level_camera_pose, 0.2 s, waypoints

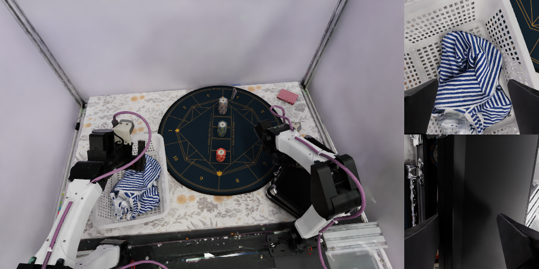R 337 835 398, 71 68 20, 68 -58 -45, 68. L -265 745 384, 16 71 69, 98 -3 -19, 88. Camera 930, -2 84 54, 100 2 0
R584709349571568520568442455068 L434686346516571569598497481088

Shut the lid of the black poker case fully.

R586711349582555517556431455072
